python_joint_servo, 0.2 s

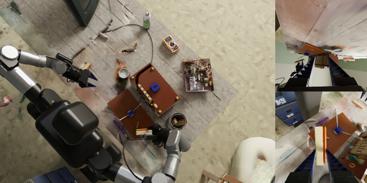R joints -81 -90 90 -94 42 -73 -42, 282 -266 110, -31 54 -78, 69 69 21, 36. L joints -44 115 -74 -139 137 11 -29, 266 207 108, 31 -56 -77, 80 59 -11, 45. Camera 210 -256 1451, 15 16 -97, 70 -71 -1
right.servo_j([-1.407, -1.579, 1.572, -1.648, 0.733, -1.267, -0.739])
right.gripper.move(0.036)
left.servo_j([-0.769, 2.011, -1.298, -2.428, 2.383, 0.194, -0.506])
left.gripper.move(0.045)

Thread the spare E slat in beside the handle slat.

right.servo_j([-1.354, -1.638, 1.561, -1.724, 0.553, -1.211, -0.697])
right.gripper.move(0.000)
left.servo_j([-0.820, 1.907, -1.274, -2.427, 2.275, 0.244, -0.435])
left.gripper.move(0.040)
